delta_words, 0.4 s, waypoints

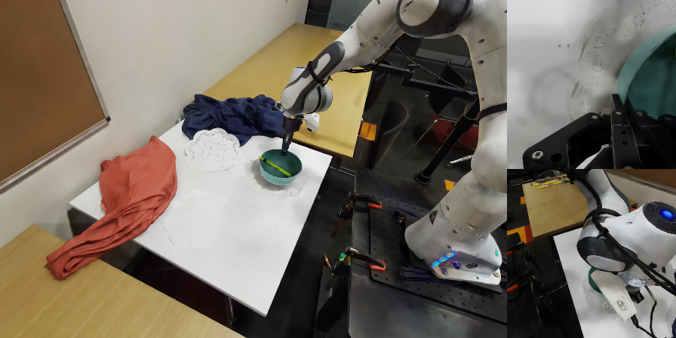R 183 672 821, -6 99 -15, -26 -16 -95, 3. Camera 739, 5 69 73, 100 -8 0

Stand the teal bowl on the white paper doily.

R left 2 down 15 away 4 tipnear 1 cw 2 tipright 1 close 3
